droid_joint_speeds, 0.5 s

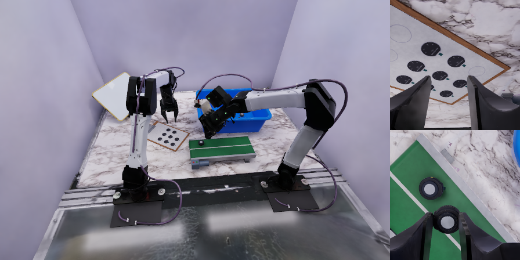R joints 53 88 63 -27 0 2, 226 -1 112, 35 49 -80, 78 -63 -4, 29. L joints -16 127 111 -70 2 -22, 395 177 68, 4 -5 -100, 11 -99 5, 39. Camera -386 112 710, 73 -6 -68, -8 -100 0

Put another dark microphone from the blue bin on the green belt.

[-0.01, 0.03, -0.08, 0.11, -0.01, 0.00, 0.84, -0.01, 0.04, -0.07, 0.08, -0.02, -0.03, 0.56]
